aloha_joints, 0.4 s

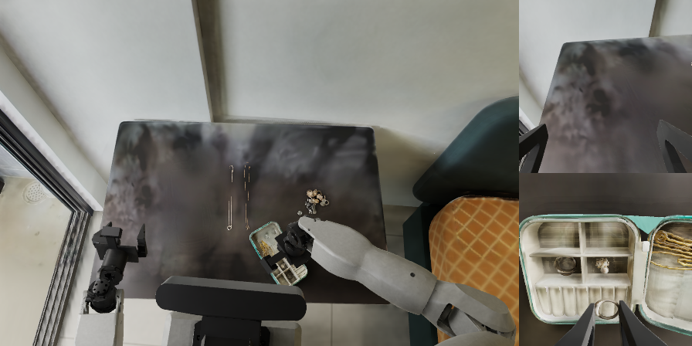R joints -41 -49 74 114 29 -22 78, 391 -112 58, -6 9 -99, 78 63 1, 19. L joints -37 8 16 -129 11 24 7, 412 346 160, 94 2 -34, 1 -100 -4, 89. Camera 63 -33 1276, 44 2 -90, 7 -100 1
[-0.640, 0.141, 0.284, -2.254, 0.195, 0.424, 0.126, 0.99, -0.709, -0.859, 1.295, 1.988, 0.499, -0.386, 1.366, 0.21]

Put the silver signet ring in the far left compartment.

[-0.640, 0.141, 0.284, -2.254, 0.195, 0.424, 0.126, 0.99, -0.695, -0.825, 1.321, 2.023, 0.534, -0.451, 1.376, 0.00]
